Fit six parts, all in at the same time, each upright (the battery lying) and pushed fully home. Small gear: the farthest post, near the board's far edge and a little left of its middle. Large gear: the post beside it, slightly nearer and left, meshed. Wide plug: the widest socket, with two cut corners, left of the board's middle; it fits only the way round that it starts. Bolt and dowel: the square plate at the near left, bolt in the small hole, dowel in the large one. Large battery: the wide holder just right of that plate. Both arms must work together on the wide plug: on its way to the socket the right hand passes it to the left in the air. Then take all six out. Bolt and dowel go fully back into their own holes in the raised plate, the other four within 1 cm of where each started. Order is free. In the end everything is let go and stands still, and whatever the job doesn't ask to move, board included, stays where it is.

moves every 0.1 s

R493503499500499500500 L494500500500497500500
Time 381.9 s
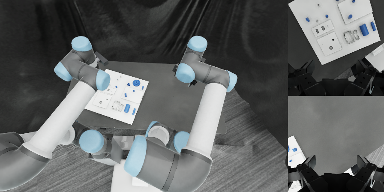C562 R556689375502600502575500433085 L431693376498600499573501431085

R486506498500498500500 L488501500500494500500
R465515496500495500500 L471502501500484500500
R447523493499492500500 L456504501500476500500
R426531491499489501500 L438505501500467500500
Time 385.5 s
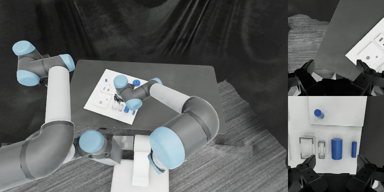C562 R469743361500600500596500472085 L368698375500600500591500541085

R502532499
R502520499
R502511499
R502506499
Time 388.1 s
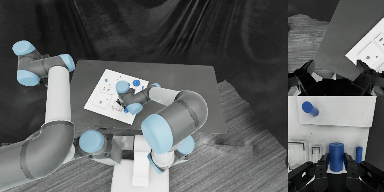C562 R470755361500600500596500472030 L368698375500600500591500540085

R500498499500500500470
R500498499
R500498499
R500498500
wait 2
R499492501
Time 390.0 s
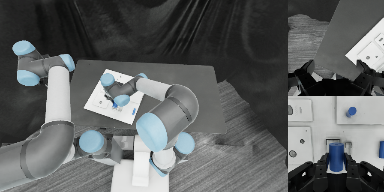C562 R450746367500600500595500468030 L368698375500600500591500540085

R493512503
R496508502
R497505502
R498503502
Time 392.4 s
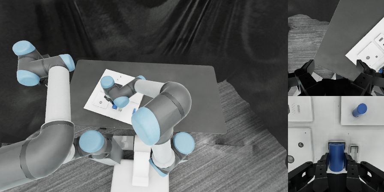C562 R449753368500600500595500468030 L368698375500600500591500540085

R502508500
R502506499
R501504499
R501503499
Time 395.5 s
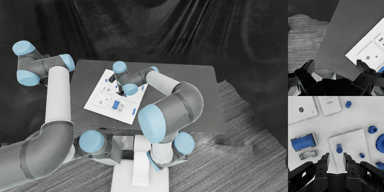C562 R467742385500600500551500586030 L368698375500600500591500540085

R537498529500429500500
R537499529501429500500
R534501527501434500500
R532504525501439500500
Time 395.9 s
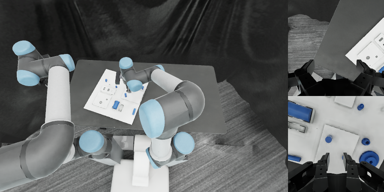C562 R475742392500600500502500600030 L368698375500600500591500540085

R525515519500452500500
R519525515500463500500
R512528509500476500500
R507527506500486500500
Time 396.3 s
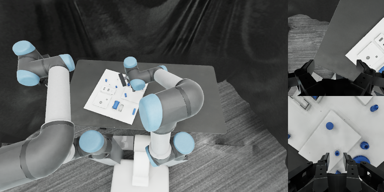C562 R480747397500600500462500593030 L368698375500600500591500540085

R504520503500493500500
R502513502500497500500
R501507501
R500503500
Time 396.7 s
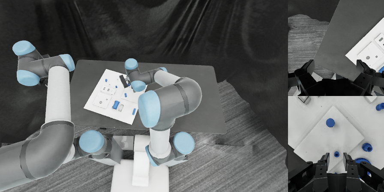C562 R481750397500600500458500591030 L368698375500600500591500540085

hold
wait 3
R500504500
R500509500
R500513501
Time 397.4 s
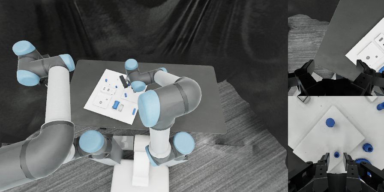C562 R481752397500600500458500591030 L368698375500600500591500540085

R500515501
R500511501
R500508500
R500504500
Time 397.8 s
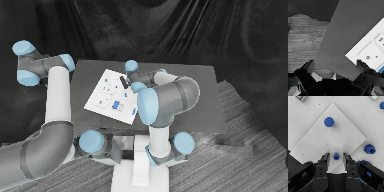C562 R481754397500600500458500591030 L368698375500600500591500540085

R500502500
hold
hold
R500500500500500500470
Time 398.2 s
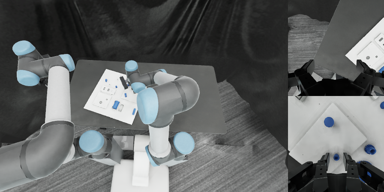C562 R481755397500600500458500591030 L368698375500600500591500540085

R500500500500500500470
R500500500500500500470
hold
R500500500500500500479
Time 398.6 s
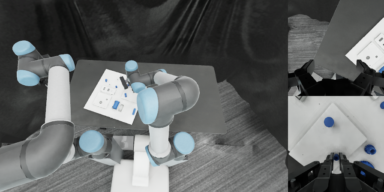C562 R481755397500600500458500591011 L368698375500600500591500540085

R500500500500500500489
R500500500500500500489
R500500500500500500489
R499496501
R499492502
R498481503
R498471505
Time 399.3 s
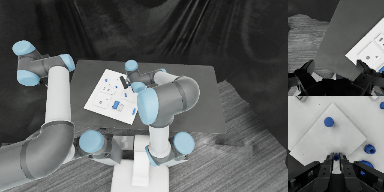C562 R481754397500600500458501591011 L368698375500600500591500540085

R496456504
R494445502500498500490
R479446497498495499490
R466452492496491498490
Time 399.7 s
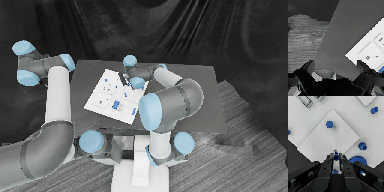C562 R479743398501600499457502590011 L368698375500600500591500540085

R444466485493486496490
R426478480490481495490
R412488476489478493490
R404494473487475492490
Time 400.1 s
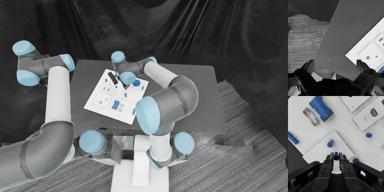C562 R467737394504600493447508584011 L368698375500600500591500540085

R401498472487475490490
R401499471488474490490
R411508474489477490490
R422516477491480491490
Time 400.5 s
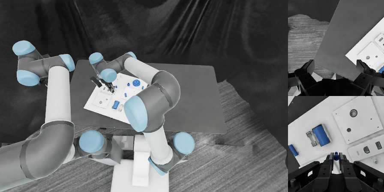C562 R444737386515598485432521570011 L368698375500600500591500540085

R444531483494485493490
R462543488496490495490
R478542493498494497490
R488538496499497499490
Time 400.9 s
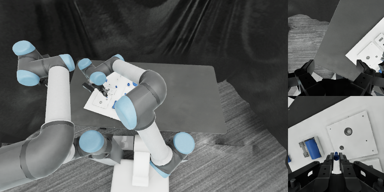C562 R430746382523596482426529560011 L368698375500600500591500540085

R494526499
R497516499
R498508500
R499504499
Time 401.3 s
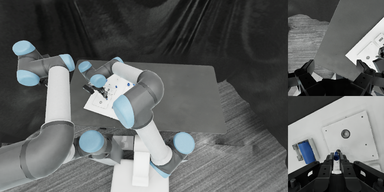C562 R430751382523596482425529560011 L368698375500600500591500540085

R499502499
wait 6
R500501500
R500503501
R500505501
R500506501
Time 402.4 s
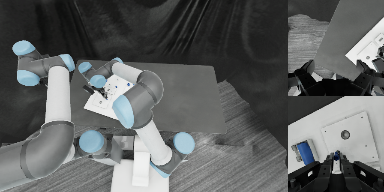C562 R429752381523596482425529560011 L368698375500600500591500540085

R500505500
R500503500
R500502500
hold
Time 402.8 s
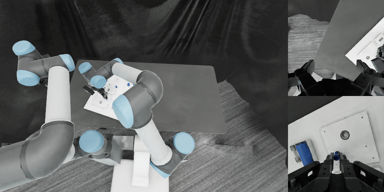C562 R429753381523596482425529560011 L368698375500600500591500540085

R500501501
R500501501501500501490
R500502501
R499502501502500502490
R500500500500500500490
R500500500
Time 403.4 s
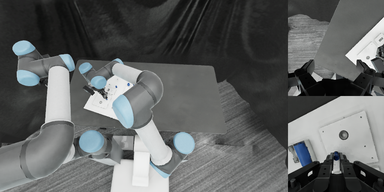C562 R429753382522596483425528560011 L368698375500600500591500540085

hold
hold
hold
R501499500503500504490
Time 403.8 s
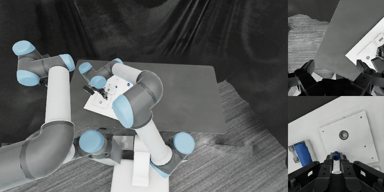C562 R429753382522596483425528560011 L368698375500600500591500540085

R501499499506500508490
R502500499508500510490
R502499498509500511490
R502500498510500511490
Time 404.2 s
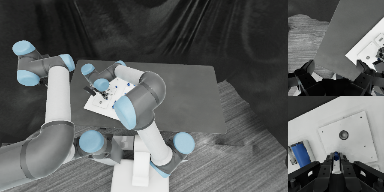C562 R429754381515598488423520561011 L368698375500600500591500540085

R502500498510500511490
R502501498509500511490
R502501498508500510490
R502502498507500509490
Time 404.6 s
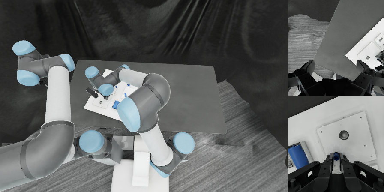C562 R430755381507600495422509562011 L368698375500600500591500540085

R502502498507500509490
R502501499505500507490
R502500499504500505490
R501499499502500503490
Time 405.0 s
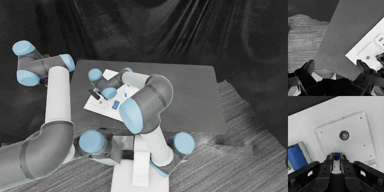C562 R430755381501600499422501562011 L368698375500600500591500540085

hold
hold
hold
hold
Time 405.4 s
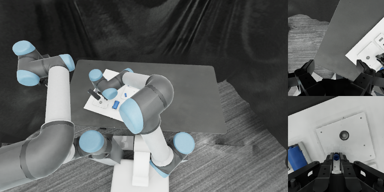C562 R430755381500600500422500562011 L368698375500600500591500540085

R501499500500500500519
R501499500500500500519
R501499500500500500519
R501499500500500500519
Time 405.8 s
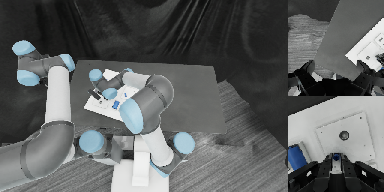C562 R430755381500600500422500562022 L368698375500600500591500540085

R500492501500500500515
R499485502
R506475503500502500500
R513466504501504500500
